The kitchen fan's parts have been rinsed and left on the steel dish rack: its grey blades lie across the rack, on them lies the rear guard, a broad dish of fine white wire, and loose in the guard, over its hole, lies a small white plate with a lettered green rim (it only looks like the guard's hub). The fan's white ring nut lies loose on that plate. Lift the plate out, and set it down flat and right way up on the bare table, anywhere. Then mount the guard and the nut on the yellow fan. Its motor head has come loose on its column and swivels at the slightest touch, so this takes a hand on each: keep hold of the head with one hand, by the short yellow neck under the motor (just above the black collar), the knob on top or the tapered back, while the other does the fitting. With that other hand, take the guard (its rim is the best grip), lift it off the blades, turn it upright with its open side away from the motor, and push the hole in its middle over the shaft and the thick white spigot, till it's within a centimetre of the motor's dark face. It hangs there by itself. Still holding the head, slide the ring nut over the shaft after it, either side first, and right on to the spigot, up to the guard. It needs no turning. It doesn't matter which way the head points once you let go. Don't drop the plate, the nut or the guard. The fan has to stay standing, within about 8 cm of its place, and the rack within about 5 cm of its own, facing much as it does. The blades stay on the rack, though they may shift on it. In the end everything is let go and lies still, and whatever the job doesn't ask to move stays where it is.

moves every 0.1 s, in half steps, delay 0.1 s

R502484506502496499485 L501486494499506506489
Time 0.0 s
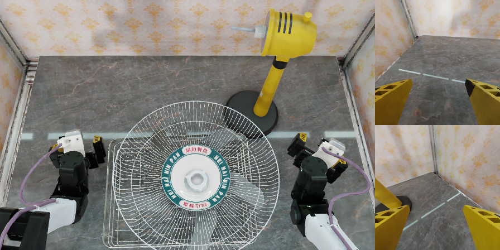C564 R592722348547529583585510448093 L416739357479539589597502522093

R505468509502492499485 L504470489498512510489
R505426522502484496460 L510430474496526524464
R503380536508476494466 L513394461495540535470
R478342546511472491482 L528378449491552546460
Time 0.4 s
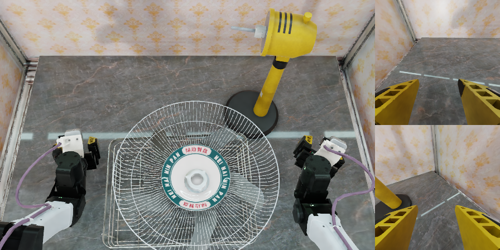C564 R593719349544530584587508451055 L417732355482538591598507516060

R454342545508470491500 L544384443484558554474
R437358540501470492500 L576396438477562557486
R429368537497470493500 L595408430474562560500
R431370535495472494500 L617422418472562561500
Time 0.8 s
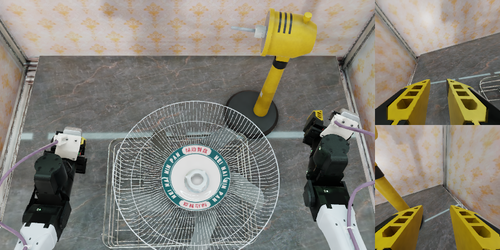C564 R588693357535521591592509463046 L423709348496535594595530493027

R434370536494474492500 L619432409475560561500
R435380537494476492500 L612444404476556563500
R435388537492474491500 L600450404482550564500
R435388537492474491500 L591460406485544564500
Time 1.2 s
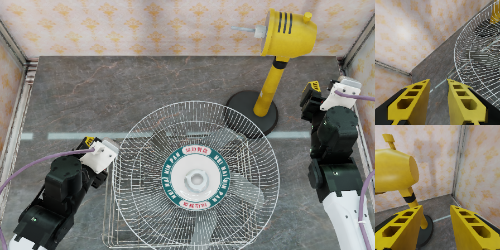C564 R578669364524518596597507475046 L447695335521544587574551456026

R435382537494472489500 L585472411489542566500
R438390532495472491500 L578490416490540567500
R443404528494470489500 L571502422493540565500
R455438518492476491500 L566518429496540565500
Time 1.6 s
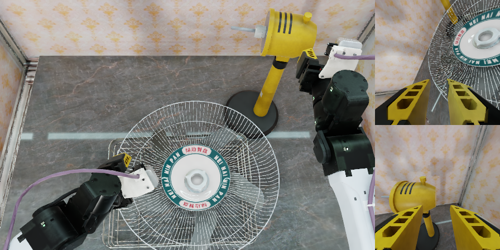C564 R569647371512515598599504487046 L468691320534557575538564434026

R464464513491480492500 L561520432498540561500
R474494506491486495500 L559530439499544560500
R481502502493490498500 L556538445500546557500
R486502499496494498500 L546544455500544551500
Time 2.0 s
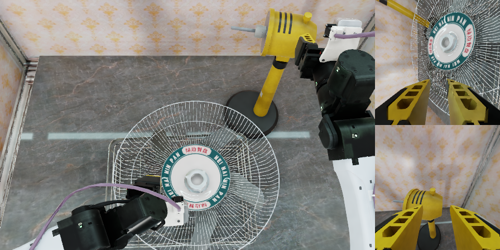C564 R566640373505517598600501495046 L483697308534571562499566425026

R489496499 L543542460502542547500
R490492500 L529526472502532534500
R490490500 L521512478502526524500
R493488501 L508496488501516514500
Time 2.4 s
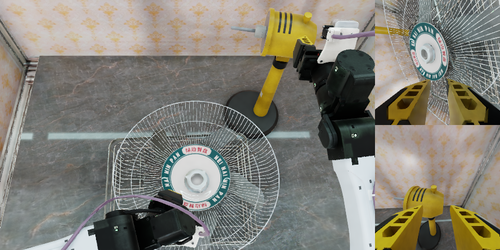C564 R565642373504519598600500496046 L490706302528578555470562428026

R494490499 L504488492501510507500
R497494500 L502488493499506506500
L499490493498504504500
L499490493
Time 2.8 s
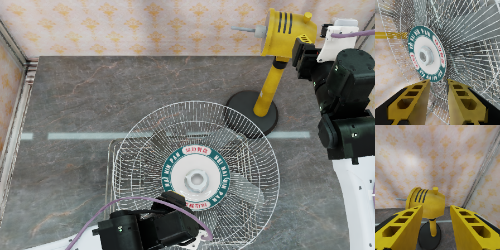C564 R564640373503518598600500497046 L491707301528579555465561429026

L499490493
L501492494
L499496496
hold
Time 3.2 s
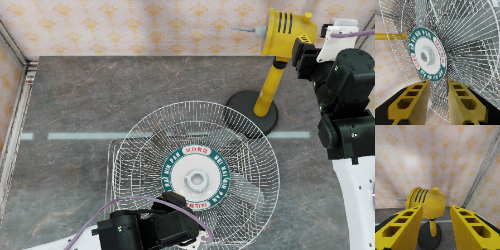C564 R564640373503518598600500497046 L491705301528579554464561429026

hold
hold
hold
hold
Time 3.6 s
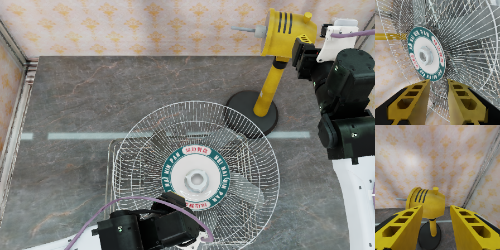C564 R564640373503518598600500497046 L491706300527580553463560429026

R501502520 L506518501502500499500
R499506540500498500500 L508536501
R499512555 L512550506503500497500
R501514561500496500500 L512560511
R504508556 L514550517505500493500
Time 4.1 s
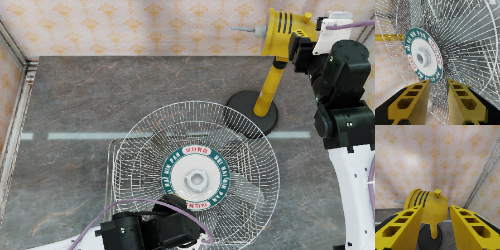C564 R563642379501520598600500499046 L491709300527580553462560429026

R505496550506498501500 L518542522507498492500
R511488542508500501500 L517534525510498490500
R512486540508500501500 L514528527514498489500
R514488533508502501500 L511524530517496489500
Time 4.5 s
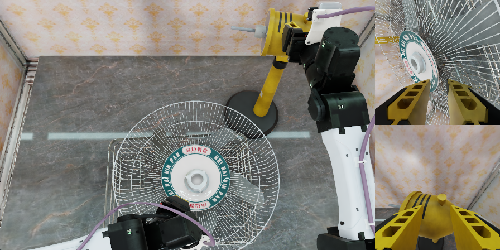C564 R561645387499522598600500501046 L493715301529579554461561431026

R512488531508502501500 L509516534518494488500
R516488529508502501500 L507504538521494488500
R516486529508502501500 L506500539523492487500
R516486520508502501500 L499498534520492489500
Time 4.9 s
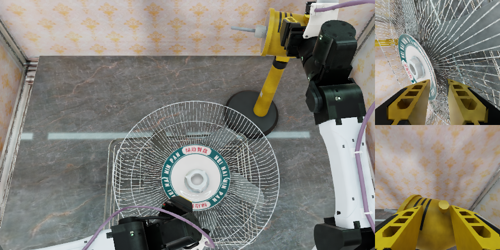C564 R561646391498522598600500502046 L496719302533576557462565434026

R516486513508502501500 L497496528515492493500
R513486507508502501500 L493494523512492493500
R515484506508504501500 L489496522511492494500
R515486506507504499500 L489498522509490495500
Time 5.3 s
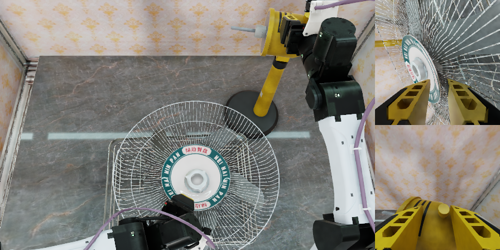C564 R561646393498522598600500502046 L497718304535573559464568437026

R515486506507504499500 L486498521509490495500
R515488506506504501500 L488496517507492497500
R509492505 L490496510506494498500
R505496503 L494498505
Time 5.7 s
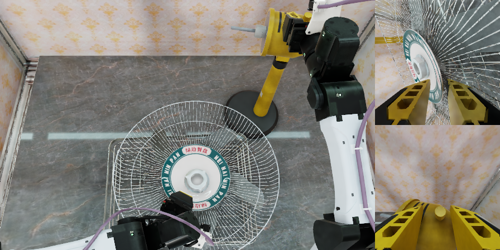C564 R563644393499519598600500501046 L496719306534570562466571438026

hold
hold
hold
hold
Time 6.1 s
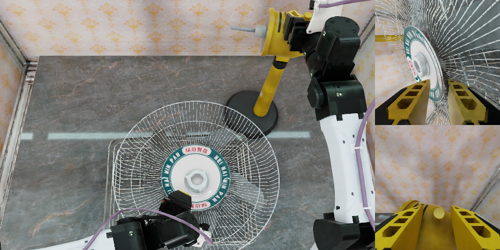C564 R563644394499518598600500501046 L495719306533570564467572439026

hold
hold
hold
R503502500500500500460 L500500497499500498473
R506504501500500500460 L500500497499500498473
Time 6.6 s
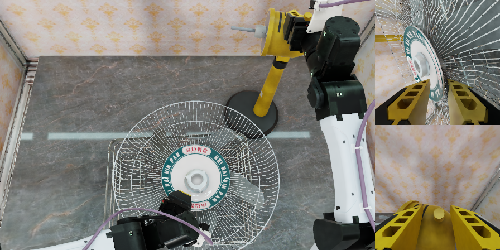C564 R563644394499518598600500501035 L495718306533569564467572439017

R503502500500498500475 L502500499499500498491
R496504501500496500484 L497514493494504505495
R496504501500496500484 L495522491492504509500
R496504501500496500484 L495522491492504509500
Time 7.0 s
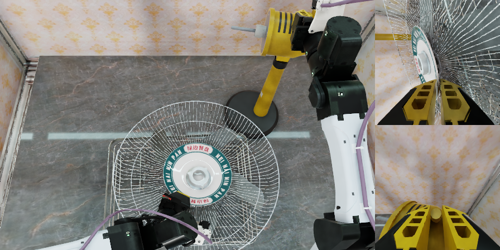C564 R564644394501518598600500499017 L496715307536566566471575441004

R496504501 L497512493504502505496
R497504500 L497502493513502500496
R496504501 L496490495522502495496
R497504500 L495476497528502493496
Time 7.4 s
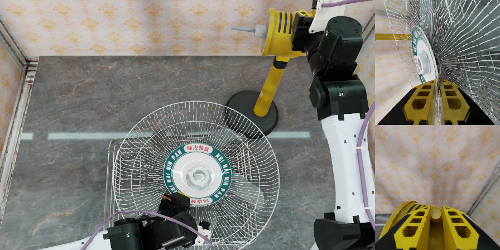C564 R564644394500518598600500500017 L496716307536564568472577442004

R497504500 L496450498526502491496
R497504500 L501428502525500490496
R497504500 L504430505522500490497
R497504500 L505424506520498489497
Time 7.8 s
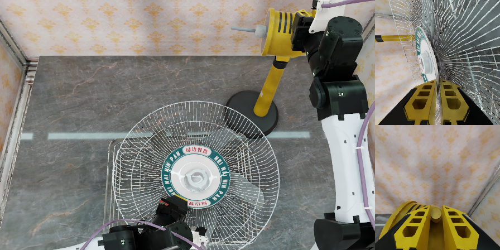C564 R564644394500518598600500500017 L495715306537560571470580448003

R497504500 L506412511520498486497
R497504500 L507404512519496485497
R497504500 L510398512519496482497
R499504498 L513396513518496478497
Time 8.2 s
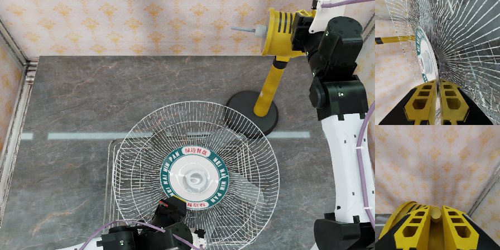C564 R564644394500517598600500500017 L494714305536561571466579449003

L513398513520494476497
L513400513520494476497
L513400513520494476497
L513398513520494476497
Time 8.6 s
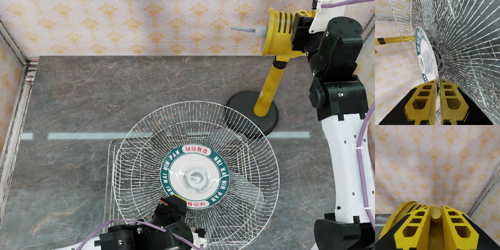C564 R564644394500517598600500500017 L494711305536561571466579450003

L511400514521494475497
L511406514520494476497
L511412514520494476497
L511412514518494475497
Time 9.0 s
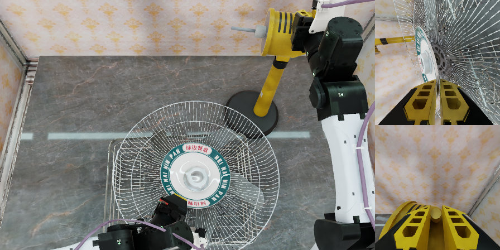C564 R564644394500517598600500500017 L494709305536560571465579450003

L513412516518494475497
L513412516518494475497
L511422514517494476497
L509446511513494481497
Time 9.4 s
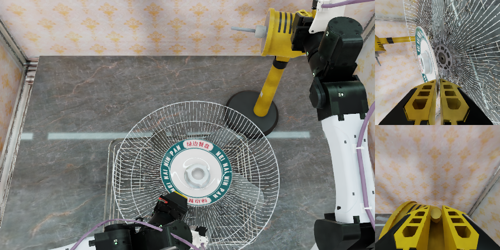C564 R564644394500517598600500501017 L494703306538556573469582452003

L509472508508496488497
L508490504505498493497
L507496502
L506500501
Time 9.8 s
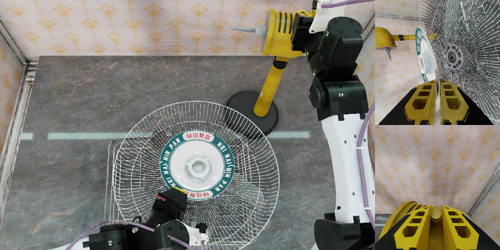C564 R564644394499517598600500501017 L495698307540550577475587456003

L503504500
L502506499
L500508500
L500508500
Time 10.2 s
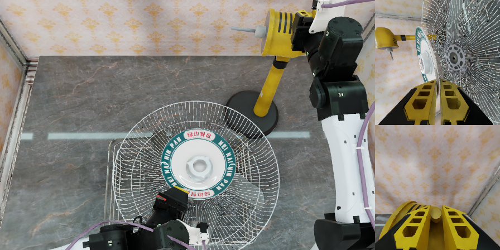C564 R564644394499517598600500501017 L496697307541549577477587457003

L499508498
L499508498
L499508498
L499508498
R500504500 L492508506
R500508500 L484508513498500504497
R500508500 L461506532497498503497
R500506500 L443506547497496503497
R500506500 L413502568496496501497
R498508501 L402500577496498501497
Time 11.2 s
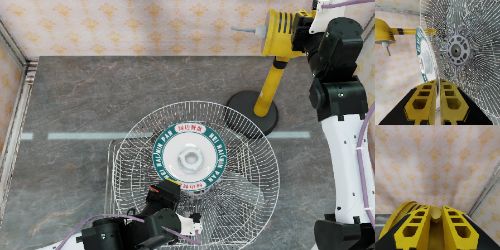C564 R564644394499517599600500501017 L489697313536550579477587456003

R498506501497496500490 L397500583496500501497
R498508501497494500490 L402502582496506501497
R498506501497488500490 L412504582494510499497
R494508502497486500490 L418504580494514499497
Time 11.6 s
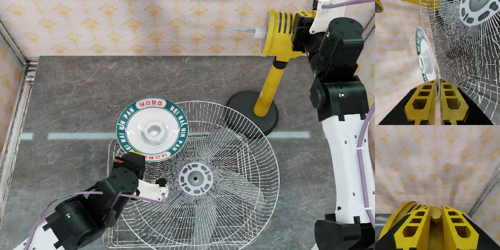C564 R564644394498517599600500502017 L467696330526551582482586452003

R494508502497482500490 L423500580496516498497
R495508504497482500490 L427496582497518497497
R494508505497480500490 L433492588498518494497
R494508505497480500490 L433478595502520493497
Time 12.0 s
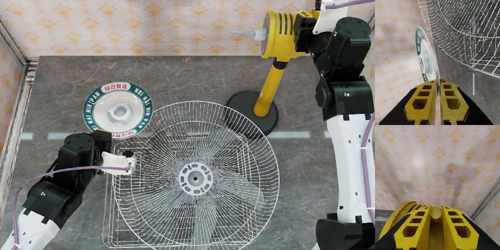C564 R564644394490517598600500510017 L446699345518556581484583446003

R492508506497478500490 L434464600508520491497
R492508506497478500490 L434458603511518491497
R491510508496478501490 L440470595511518491497
R492510509496478501490 L445484588509518492497
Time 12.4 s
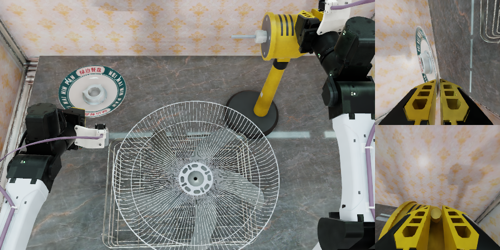C564 R564644394481516597598500519017 L428699361515558580487581443003

R491510508496478501490 L455506575509516492497
R491510505494478499490 L463520569508516494497
R491510505494478499490 L477538555509516492497
R491510505494478499490 L485548548509514492497
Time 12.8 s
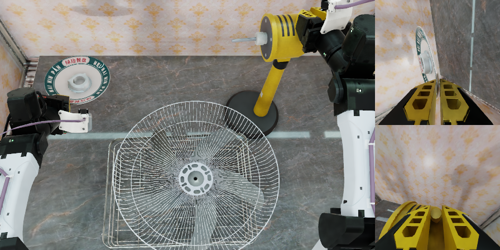C564 R563644395472516595596500528017 L416705372514560579487580442003

R491510505494478499490 L498568535512514493497
R491512505494478499490 L505600522509514492497
R491512505494480499490 L513626510505514491497
R493510503494480499490 L515630509505514491497
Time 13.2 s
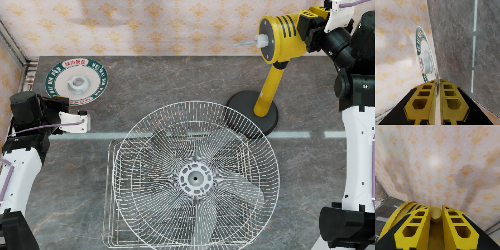C564 R563644395463516592593500537017 L413718376515558580487581444003

R493512503494482499490 L513614510509512492497
R491512502496484501490 L513600513512512493497
R493512501496488501490 L513578513515512493497
R494512502494488499490 L514566511515512493497
